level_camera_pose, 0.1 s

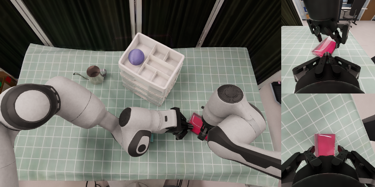R 284 847 174, 7 99 -10, -53 -5 -85, 85. L 215 846 178, 82 57 2, 1 1 -100, 1. Camera 878, 0 93 37, 100 0 0
R571712294507599490447495415085 L554712295582557502501501400001

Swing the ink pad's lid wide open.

R571711294511599498447504415085 L553713295582557501502500400000
